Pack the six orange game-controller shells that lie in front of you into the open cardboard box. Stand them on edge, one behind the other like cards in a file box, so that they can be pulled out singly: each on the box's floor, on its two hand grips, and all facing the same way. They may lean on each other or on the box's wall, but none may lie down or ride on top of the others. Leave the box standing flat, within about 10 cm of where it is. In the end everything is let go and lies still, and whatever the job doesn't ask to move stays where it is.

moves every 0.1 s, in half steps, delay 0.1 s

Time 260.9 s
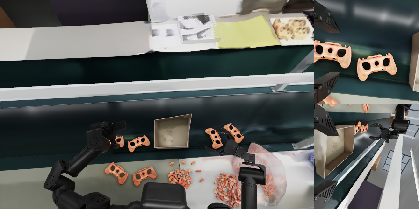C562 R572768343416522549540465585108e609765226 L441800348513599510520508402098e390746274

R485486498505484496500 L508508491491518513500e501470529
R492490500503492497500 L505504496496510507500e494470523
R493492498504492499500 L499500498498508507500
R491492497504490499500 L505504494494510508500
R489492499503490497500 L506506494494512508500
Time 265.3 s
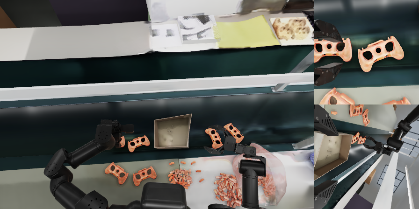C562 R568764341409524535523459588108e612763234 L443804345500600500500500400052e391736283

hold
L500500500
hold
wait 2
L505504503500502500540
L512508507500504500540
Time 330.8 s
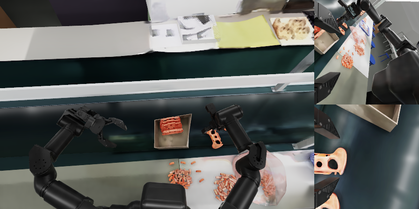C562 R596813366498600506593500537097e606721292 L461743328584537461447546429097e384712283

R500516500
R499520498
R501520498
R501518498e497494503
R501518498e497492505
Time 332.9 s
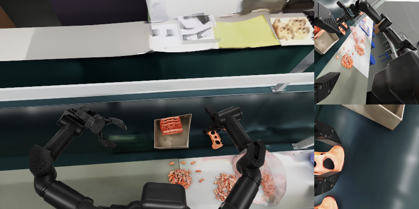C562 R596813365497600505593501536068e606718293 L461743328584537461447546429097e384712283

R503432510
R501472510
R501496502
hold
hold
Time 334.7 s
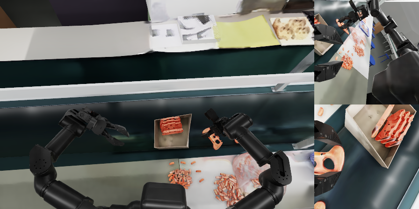C562 R582796357474595516571507570068e626710274 L464744327585536461447547429045e384713283

R460476464513466515490 L509506495
R460478464513468515490 L509506495
R460476466513468517490 L509506495
R460478464513468515490 L508506493
R462480464513468515490 L508506493
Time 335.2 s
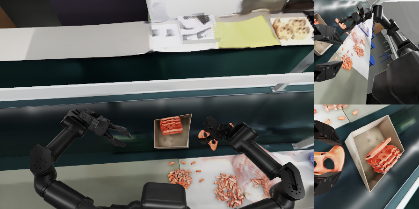C562 R571789349456588518545505589068e632709262 L466744326585536461447547429045e384713283

R457480463511468515490 L509506495
R462482464511468515490 L509506495
R460480464513468515490 L511506495
R462482464513468515490 L510506493
R459482462511468515490 L508506493
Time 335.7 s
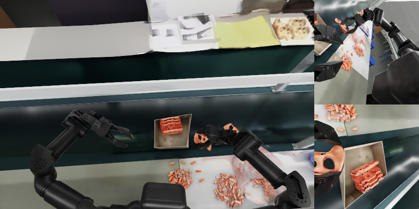C562 R560783340439579512516497599068e635710255 L469745325585536461447547429045e384713283

R462482464511468515490 L509506495
R465480467513468515490 L509508495
R463482467513470515490 L509508495
R462482465511470515490 L509506495
R460482466511468515490 L511506495
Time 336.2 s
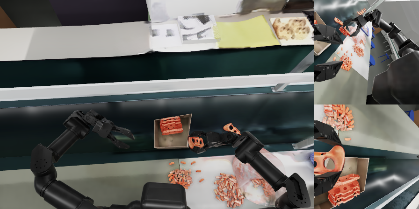C562 R550776331427568501487485598068e635711254 L471746324585536461447547429045e384713283

R461480468513468515490 L510506493
R460480466513468515490 L508506493
R458480467511468515490 L509506495
R458480467511468515490 L509506495
R458480467513466517490e484528530 L510506493
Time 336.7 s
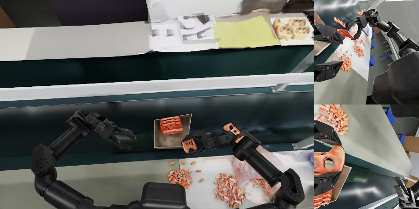C562 R540770323420558486462471588068e633714259 L473747323585536461447547429045e384713283

R459480469513466517490e483530532 L510506493
R457478469512468517490 L508506493498502501500
R459478469513468515490 L509506495
R457474469513468517490 L509506495
R457474469513468517490 L509508495
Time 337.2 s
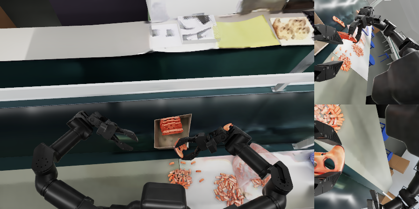C562 R530764314420550468444454568068e627720269 L475748322584536460447547429045e385713284

R457474469512468517490 L508508493
R457474469513468517490 L510506493
R457474469513468517490 L511506495
R457474469513468517490 L509506495
R457474469512468517490 L508506493
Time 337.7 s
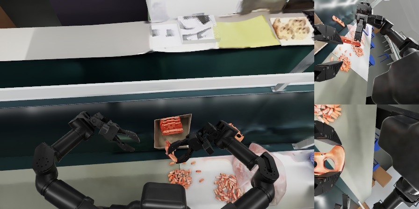C562 R520758305426544450434438543068e618725279 L478749321584536460447547429045e385713284

R457472469512466517490e450530540 L508506493
R457472469513466517490e447528539 L508506493
R455470468512468519490 L509506495
R457472469512468517490 L511506495
R457474469513468517490 L510508493
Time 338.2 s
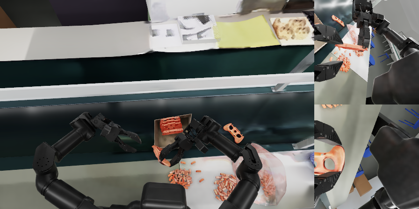C562 R510752297437541434435426515068e606729290 L480750320584536460447547429045e385714285

R457472469513468517490 L508508493
R474480483507482510490 L505504496
R490490495502494506490e488480514 L518510490
R501496502e499476511 L529514485
L530514481
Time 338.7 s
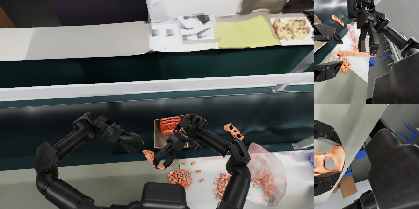C562 R505749293444541428440420502068e597729295 L484752318584536460447547429045e386714285

L521510485
L517510488
L514510492
L512508492
Re499484504 L512508492
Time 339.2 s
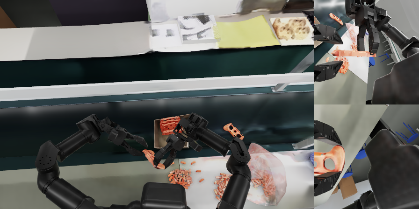C562 R505749293444541428440420502068e597728296 L488754316584536460447547429045e387714286

Re500484506 L512508492
L510506493
L510506493
L506506494
L503504495
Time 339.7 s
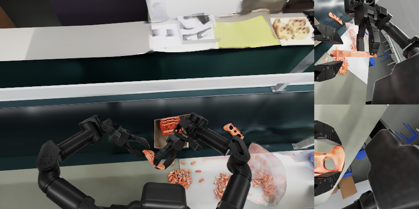C562 R505749293444541428440420502068e597726297 L491755315584536460447547429045e387714287

hold
hold
hold
L500502500500500500460
L500502500500500500460
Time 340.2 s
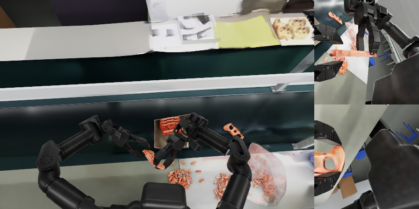C562 R505749293444541428440420502068e597726297 L491755315584536460446546429036e387714287

L500502500500500500464
L500500500500500500483
L500500500500500500483
L500500500500500500483
R500500500500500500530
R501498502500500500530
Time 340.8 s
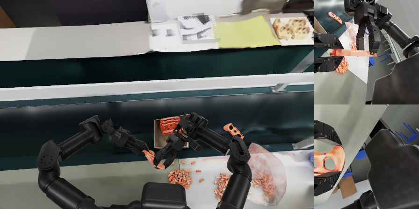C562 R505749293444541428440420502071e597725297 L491755315584536460446546429018e387715286

R517490522499502498525 L493506492
R536484541499504496511 L488510483
R548496546497516490500 L492514488499494504490
R553514542494526487500 L499516496498490507490
R558524539491530484500 L506512505498488507490
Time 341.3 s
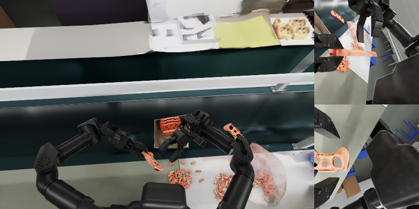C562 R513747302439542433437423510097e602723294 L490758313585538463448544427018e385715284

R557528535488530483500 L512510511498486507490
R558528532488532483500 L515506514498486507490
R558528532488532483500 L515506514499488509490
R558528532488532483500 L515506514499488509490
R558528532488532483500 L515506516498488507490
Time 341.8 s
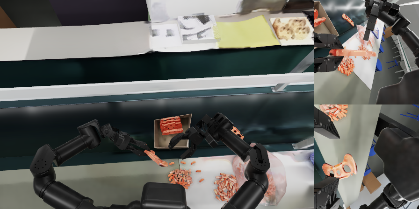C562 R527754311428545447433436537097e615720284 L493761317586544473455539420018e383713282

R560526532490532482500 L515508514498488507490
R558526532490532482500 L515508514499488509490
R558526532488530483500 L515506514499488509490
R557528531488530483500 L515506516498486507490
R556528531488532483500 L515506514498486507490
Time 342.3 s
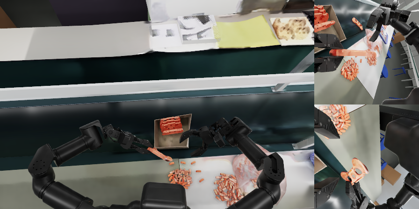C562 R541761320423552464438451561097e625716274 L497764322585550483463534414018e383712281

R558526532488532483500 L515508514498488507490
R558526532490532482500 L515506514498488507490
R557526531490532482500 L515506514497488509490
R557524531488530483500 L517506514499488509490
R557524531489530485500 L517504516498488507490
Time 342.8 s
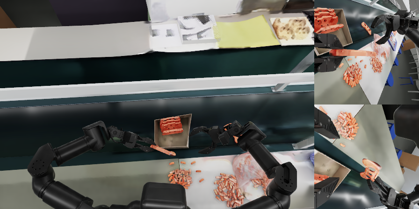C562 R555768329424562480452467582097e631713265 L501767326582556492471529409018e384710283

R556526531491532484500 L517504514498488507490
R557528531488532483500 L517504516499488509490
R557524531488530483500 L517504516498488507490e507502510
R556524531490530482500 L517504516500488506490e508504512
R556524531490532482500 L517506514498488507490
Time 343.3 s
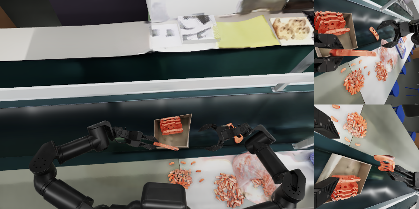C562 R569775338431572495474482595097e633710259 L504769331579562501481525405018e386709285

R556524531489532485500 L519504513498488507490
R556524531489530485500 L518504518499488509490
R557526531488530483500 L517504516499488509490
R557524531490532482500 L517502516500488506490
R556524531491532484500e500506500 L517504516500488506490
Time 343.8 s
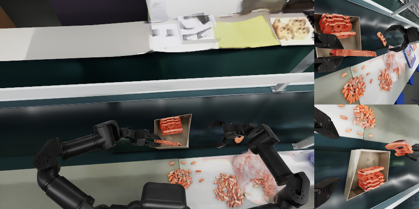C562 R584782347443582506502493600097e634709258 L508772335573567509491522403018e390707290

R553524530489530485500e498508507 L517506516499488509490
R553526530489530485500 L517504516499490509490
R554526532488530483500 L516502518498488507490
R554526534488532483500 L515504521498486507490
R552522534491532484500 L516504518500488508490
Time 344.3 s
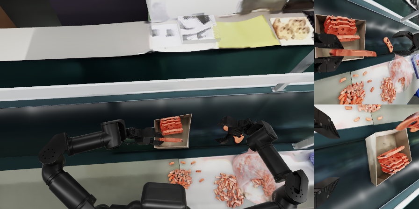C562 R598788355459590512530501595097e632709261 L512775339567573515502519402018e395705296

R554524532489530485500 L516504518500488508490
R556526533488530483500 L517504520498488507490
R555526536488530483500 L517504520498488507490
R554524534488530483500 L517504520499486509490
R556524533488532483500 L516504518499486509490e532506522
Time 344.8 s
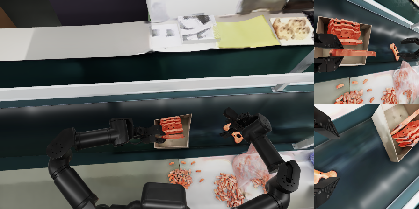C562 R613795364476596512556504583097e627710271 L516777343558579521512517402018e402703301

R531514520495518491500e480512529 L510498514501494504490e516508512
R528514517495516491500e480514525 L511500509499494502490
R536520514493520490500 L510504512499492502490
R529518518493518492500 L512502511499494504490
R518510511496512495500 L506502506
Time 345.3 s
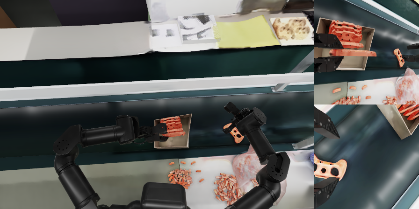C562 R622799370487599510570502572097e621712280 L518779346553581524518517403018e408703305

R516510505496510495500 L508498506501496502490
R519512507494510495500 L505498509
R517514507494510495500 L506498506500496500490
R514512504496508495500 L504500505499496502490
R513510502496506495500 L505500503
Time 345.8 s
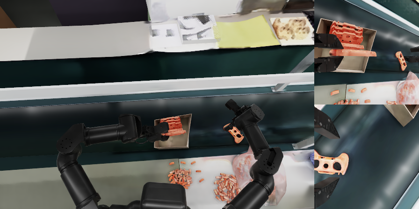C562 R626800372492599508576501565097e616713286 L519779347550582525521517404018e411703307

R513508502497506497500 L506496505500498500490
R511510503497506497500 L504496507500496500490
R513510500497506497500 L504498505
R508508500497506497500 L503498503
R506506498
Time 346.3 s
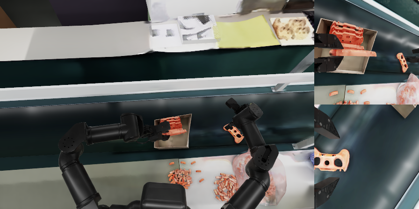C562 R628802373495600507579500561097e612714289 L520779348550583526523517404018e412703307

R501506498
R503504495
R503504495
R503504495
R503504495
R503502497
R501502498
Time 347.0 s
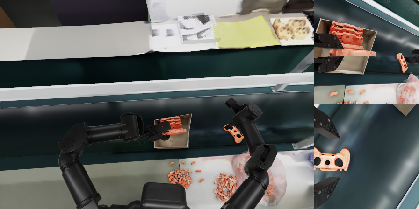C562 R629802373496600506579500561097e611714290 L520779348550583526523517404018e413704308

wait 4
R498516501 L502528501501498502490
R498532501499498502500 L503556503
R496540501 L502574499496500501490
R498538501 L498572501
R496524501 L498546499
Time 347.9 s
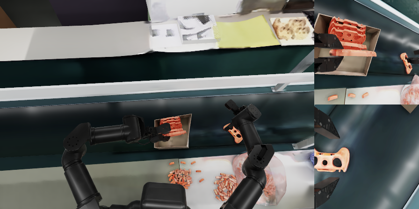C562 R629809373495600505579501562097e609717291 L521791350549583526523517404018e414709309

R496520501 L498538499496500501490e502530499
R495518504 L501534502498500499490e502532499
R494520502 L500536500
R494516502 L500528500496498499490
R496510501 L498522501
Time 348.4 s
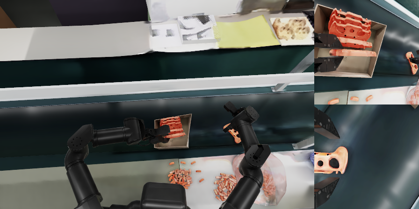C562 R629814373495600505579501562097e607720292 L521799350549584525524514404018e415715309

R497510503 L497512505
R495512504 L497508509
R495514504 L495506512
R497512503 L497506511
R496512501 L497508511
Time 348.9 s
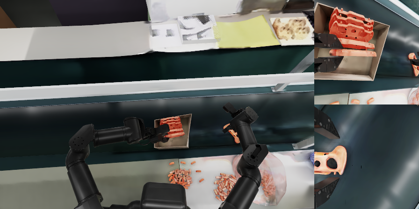C562 R629817373495600505579501562097e606722292 L521801352549584524524514404018e416716309

R494512502 L497508511
R495508504 L496506507
R495502504 L497504503
R497498503
R496498501
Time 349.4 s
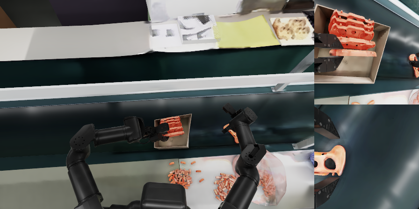C562 R629818373495600505579501562097e605723293 L520802353549584524524513404018e416716309

R497498503
R497498503
hold
hold
hold
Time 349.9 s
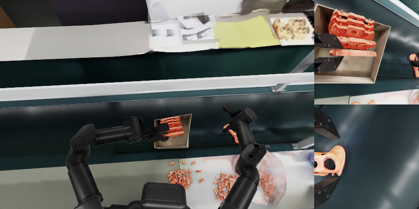C562 R629818373495600505579501562097e605723293 L520802353549584524524513404018e416716309

hold
hold
R500500500500498500460 L498498501500500500514
R500502500500498500460 L498498501500500500509
R502500499500500500460 L493488498500500500507
R504500499500500500476 L489478493
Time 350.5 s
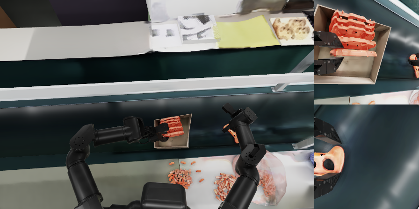C562 R628818373494600505578501562068e605723293 L519801353549584524524514404025e415715309

R502500499500500500482 L484454490
R502498499500500500482 L484434490501504498500
R502486499500500500482 L488422495505504496500
R502476499 L491430497506502500500
R501478502 L497450497
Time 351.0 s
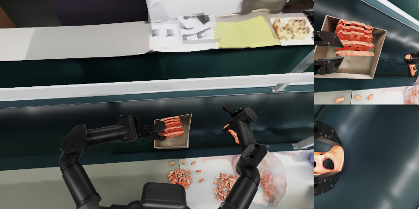C562 R628816373494600505578501562068e606722292 L515788351549584525523515404025e410710306

R501472502 L504474499e494504495
R500468500 L502492499e495512497
R501466504 L505498494
R501472502 L503498497
R501478502 L503498497
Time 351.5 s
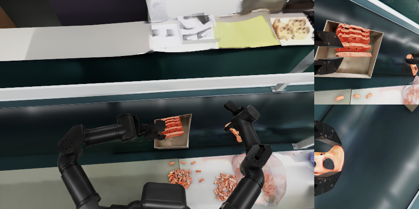C562 R628810373494600505578501562068e609718291 L515785351549583525523516404025e409709306

R501482502 L503498497
R500484500
R500484500
R501486502
R501486502
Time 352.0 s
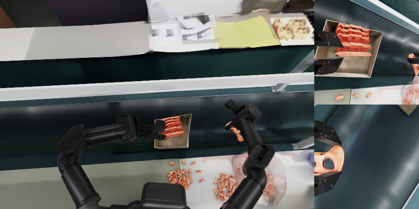C562 R628806373494600505578501562068e610716290 L515785351549583525522516404025e409709306

R500490500
R500494500
R502498499
hold
hold
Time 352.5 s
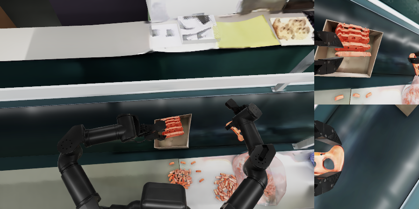C562 R628805373494600505578501562068e613715288 L515785351549583525522516404025e408709305

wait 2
R477490486504486507490 L497494497502506493519
R455480470508472514490 L495488491503514489519
R448472461512468519490 L490492486500516487514
R447470462512468519490 L493492483500518487505
R447472462510470520490 L492492486500516487500
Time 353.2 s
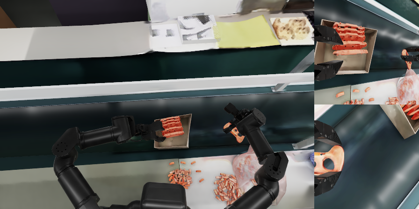C562 R619800366481598510563504578068e623713277 L514782349560578520513516402043e403710302

R447472462510470520490 L492492486500516487500
R448474461512468517490 L492492486500516487500
R448476459510468518490 L490492486498516488500
R445476458510470520490 L490492488500516487500
R448476459510470520490 L489494493500516487500
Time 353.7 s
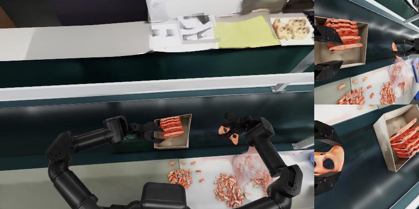C562 R604793356462592511537504593068e631711264 L513778345571569511499516401043e397713297

R450476459510470518490 L490494488501516489500
R448476461510470518490 L489492491501516489500
R448476459510468518490 L490492488500516487500
R450476459510468518490 L489494493500516487500
R448476459510470520490 L491494490500516487500
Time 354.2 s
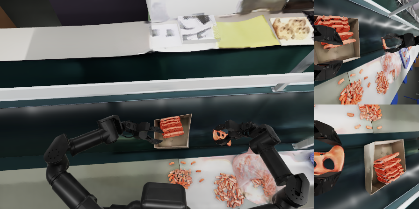C562 R591786346445583505507499600068e634711257 L511775342580560499485518403043e394716294

R448476461510470520490 L491492490500516487500e498524494
R450478459510470518490 L489492491500516487500
R450478461510470518490 L492490494500516487500
R450476461510470518490 L491490492501516489500
R449478463510470518490 L493490492502516487500
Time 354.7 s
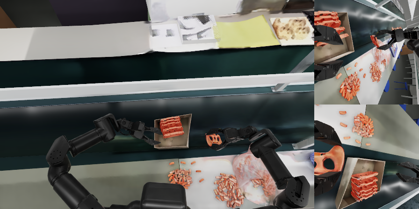C562 R577779335432573495480488597068e635713255 L509772338585551486472521406043e395721294

R447478462510470518490e495524510 L491490492502516487500
R448478461508468519490e493526512 L491492490501516489500
R446478460508468520490 L493490492500516487500
R445478464510470520490 L493490492502516487500
R447476464510470518490 L491492492502516487500
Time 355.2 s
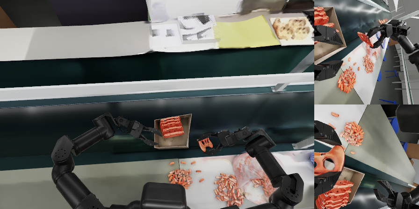C562 R564773325424562480456474586068e633717259 L508769335587541473460527412043e398725296

R447474462510470518490 L493488492500516487500
R447474462510468520490 L493490492500516487500
R447474462510468520490 L493490490502516487500
R445476464510470520490 L491492490502516487500
R447474462510468520490 L493490492500516487500
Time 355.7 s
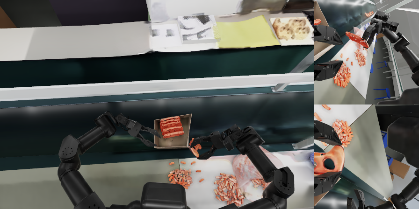C562 R551766314423552464440457567068e629722265 L506765332586530459451533420043e403730299

R446474460510468520490 L493490492501516489500
R445474463510468520490 L493490492503516489500
R444474461510468518490 L493488492502516487500e531530507
R444472461510468520490 L493490490500516487500e533532507
R446470460510468520490 L500490487500516487500
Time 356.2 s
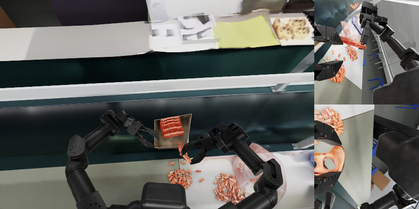C562 R538760304428544446431441543068e622727273 L504762329582521446443540428043e410735301

R444472461508468520490 L507492483502516487500
R444472461510468520490 L519498480501508491500
R449474463510470518490e461502543 L525506480
R468482476506482513490e474488533 L516506483
R488494493501492504490 L519508480
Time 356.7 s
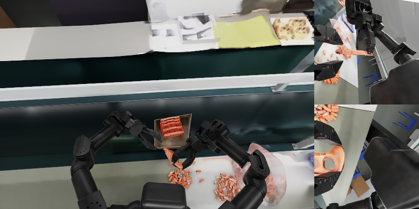C562 R527754295437539432433428520068e615729282 L508761324579516441441544433043e415739302

L525510478
L524508476
L518506482
Re500480508 L516506485
Re501476510 L515506487
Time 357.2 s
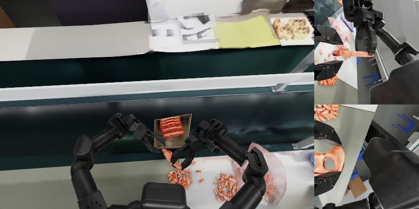C562 R526754295438538432434428521068e614728284 L513762320580516442441544432043e414739302

L511506488
L509506489
L511506488
L512506490
Re500480506 L510506491
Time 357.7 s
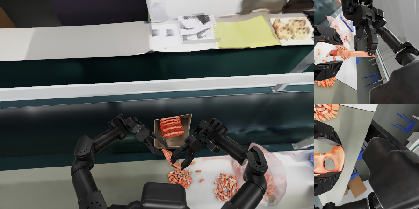C562 R526754295438539432433428520068e614726285 L516763318579516441441544432043e415739302

Re500482506 L504504493
L501504496
hold
hold
hold
hold
